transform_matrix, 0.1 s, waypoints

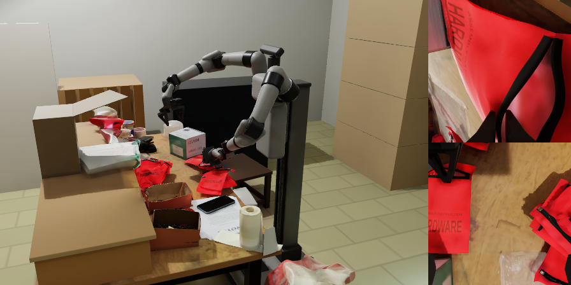R 431 -239 265, -18 47 -86, 93 36 0, 89. L 293 -163 50, 28 -73 -62, -21 58 -78, 7. Camera 880 1717 880, -30 -89 -34, -95 32 0
right matrix: -0.310 0.933 -0.181 0.431 0.807 0.359 0.470 -0.239 0.503 0.000 -0.864 0.265; gripper: 0.089
left matrix: -0.936 -0.212 0.280 0.293 -0.352 0.582 -0.733 -0.163 -0.008 -0.785 -0.620 0.050; gripper: 0.007

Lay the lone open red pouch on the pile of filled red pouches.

right matrix: -0.308 0.934 -0.182 0.430 0.807 0.357 0.471 -0.240 0.505 -0.002 -0.863 0.264; gripper: 0.090
left matrix: -0.938 -0.209 0.276 0.294 -0.346 0.589 -0.730 -0.162 -0.010 -0.780 -0.625 0.052; gripper: 0.000
